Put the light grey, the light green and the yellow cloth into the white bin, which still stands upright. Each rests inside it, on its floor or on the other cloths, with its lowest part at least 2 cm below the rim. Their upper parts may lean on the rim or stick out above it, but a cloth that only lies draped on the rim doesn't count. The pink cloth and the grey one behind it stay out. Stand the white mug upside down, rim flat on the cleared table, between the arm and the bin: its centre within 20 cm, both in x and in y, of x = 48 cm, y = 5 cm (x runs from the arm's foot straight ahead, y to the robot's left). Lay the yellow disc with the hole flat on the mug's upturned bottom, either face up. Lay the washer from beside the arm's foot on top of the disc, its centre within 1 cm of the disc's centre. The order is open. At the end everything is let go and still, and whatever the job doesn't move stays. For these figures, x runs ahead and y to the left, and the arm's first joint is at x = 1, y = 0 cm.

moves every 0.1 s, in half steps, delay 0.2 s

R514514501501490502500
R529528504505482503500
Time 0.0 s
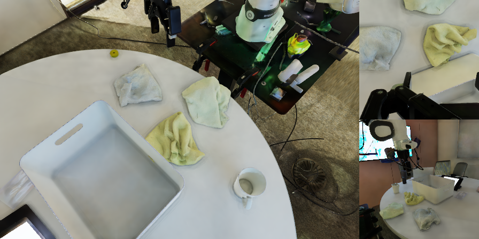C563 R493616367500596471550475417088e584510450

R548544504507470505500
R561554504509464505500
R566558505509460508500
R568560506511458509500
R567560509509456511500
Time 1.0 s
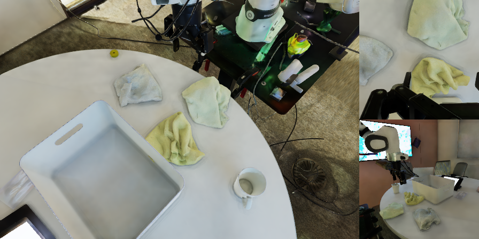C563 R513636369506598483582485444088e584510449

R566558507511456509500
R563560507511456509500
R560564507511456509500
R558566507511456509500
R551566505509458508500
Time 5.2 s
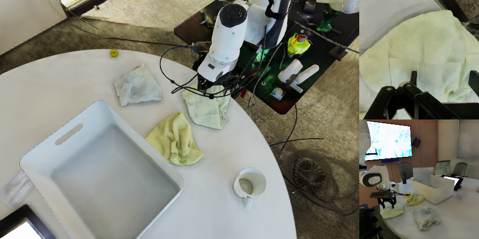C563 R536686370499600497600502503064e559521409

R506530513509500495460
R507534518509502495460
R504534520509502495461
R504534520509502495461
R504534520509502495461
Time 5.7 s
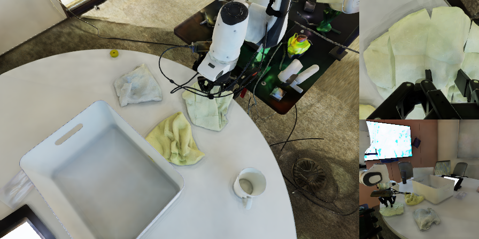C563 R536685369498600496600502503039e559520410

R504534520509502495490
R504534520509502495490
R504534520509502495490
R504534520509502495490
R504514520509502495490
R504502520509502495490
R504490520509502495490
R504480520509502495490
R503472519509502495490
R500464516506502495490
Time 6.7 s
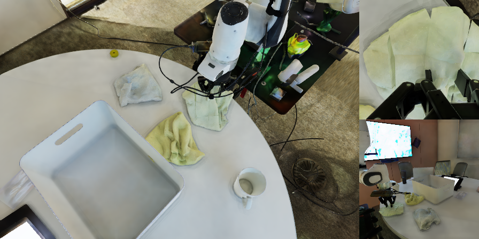C563 R536685369498600497600502504039e560519411

R497446513
R496432511
R495400512
R494374515
R496352517
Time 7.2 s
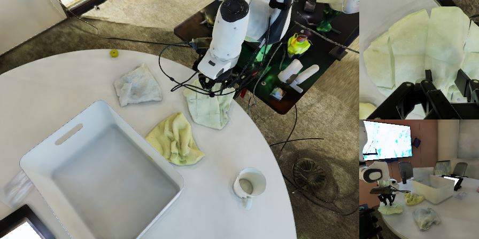C563 R537678369500600500600500503039e566516419

R497338518
R501334520
R504334520e615498678
R505378519e582506632
R506426516
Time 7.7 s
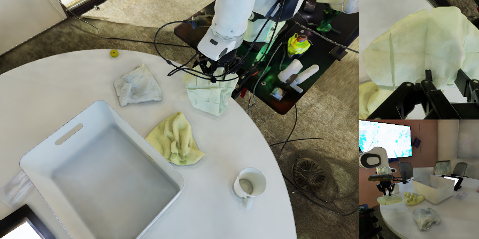C563 R535654369500600501600500502039e580510440

R506468513
R506496513
R500500500500500500490
R500500500
hold
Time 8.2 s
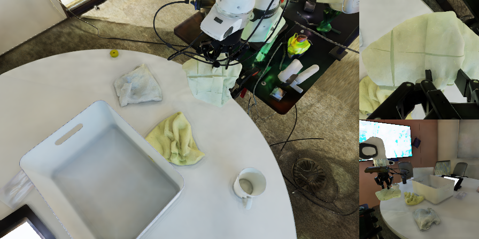C563 R536645370499600499600501502039e588510452

hold
hold
hold
hold
hold
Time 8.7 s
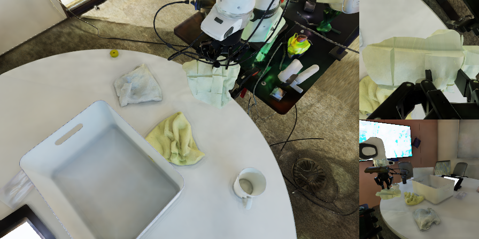C563 R536645370499600499600501502039e588510452

hold
hold
hold
hold
hold
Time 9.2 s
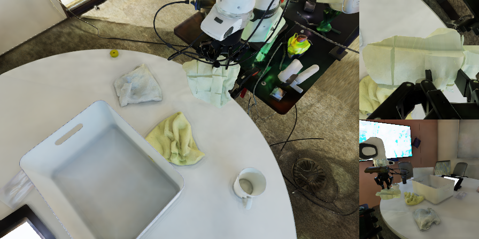C563 R536645370499600499600501502039e588510452

R489490483
R477482470
R462472448497500503490
R452466436
R445466428498500501490
R443468428
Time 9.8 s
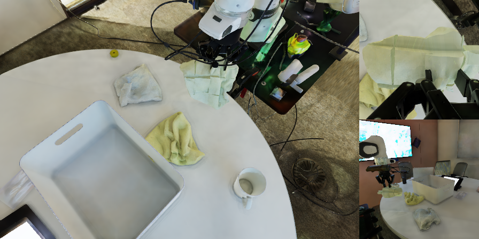C563 R532641365497600496600503502039e587510450

R443470428502500499490
R441470429502500499490
R440470428
R440470431502500499490
R438470429
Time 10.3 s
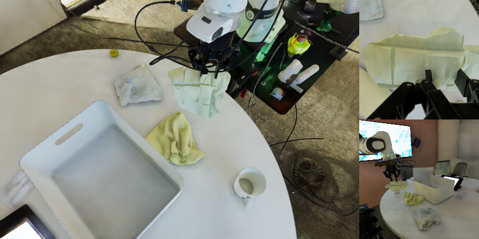C563 R523634351494599492600506502039e582510443

R437470430502500499490
R437470430
R437470430502500499490
R437470430
R437472430502498499490
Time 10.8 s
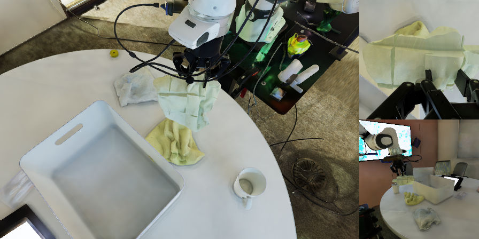C563 R513627338492599489600508501039e576510436

R437474428503498500490
R437474428503498500490
R436478426502498499490
R434482425
R432488424502500499490
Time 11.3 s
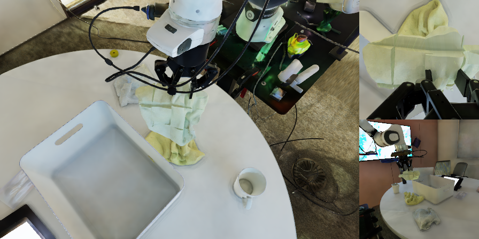C563 R503620325490599486599510501039e570512427

R433492423
R432500421502498499490
R433504420502498499490
R431510420502500499490
R431512420500500497490
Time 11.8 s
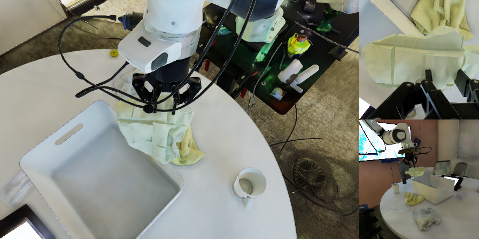C563 R493616312488598483599512501039e564516418

R429514418500500497490
R429516418500498497490
R431516417499498498490
R431516417
R431520417500498500490
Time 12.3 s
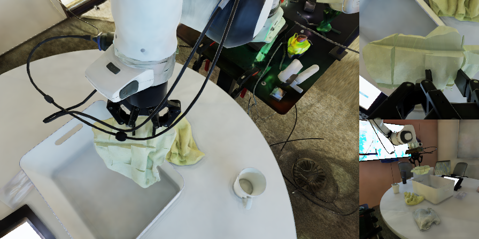C563 R482616297486597481599514500039e556523407

R429522418
R432538421499498498490
R434552425
R445574437
R452588449
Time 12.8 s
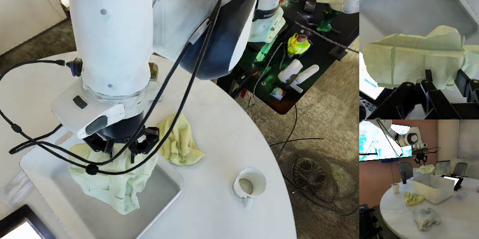C563 R472618284484596478599516500039e548533396

R465600467
R474604478
R478604487
R482604491
R486604496
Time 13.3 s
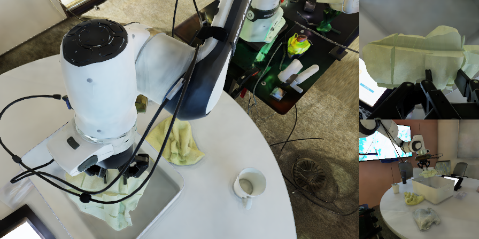C563 R468634278485597479599515500039e543544389

R487604497
R487606500
R490606503
R490578503
R491574505
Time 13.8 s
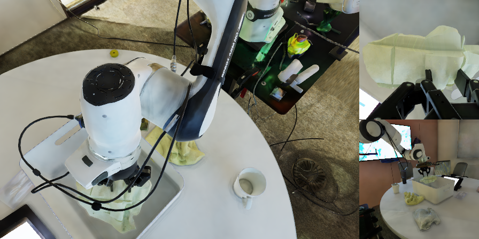C563 R467652277485597479599515500039e540551385

R491566505
R490564503
R490552503
R490548503
R490542503
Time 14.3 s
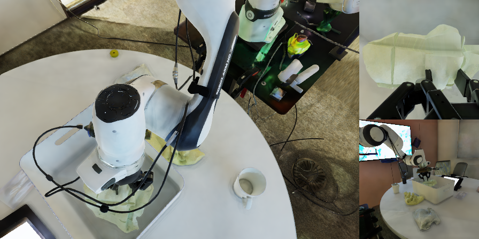C563 R467662277485597479599515500039e539556383

R488540502
R488538502
R488538502
R488536502
R488536502
